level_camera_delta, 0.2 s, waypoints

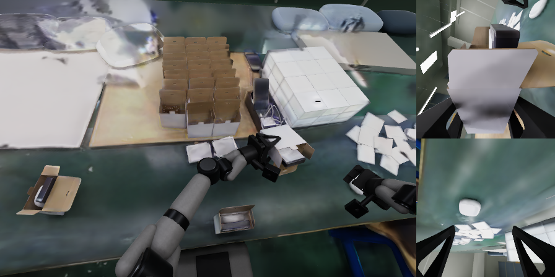R 592 576 168, 36 88 32, -71 3 70, 88. L 273 507 276, 92 4 40, 11 93 -35, 51. Camera 694, 8 87 49, 100 -10 0

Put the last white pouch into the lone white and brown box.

R544530498505520498502 L500500500500500500497
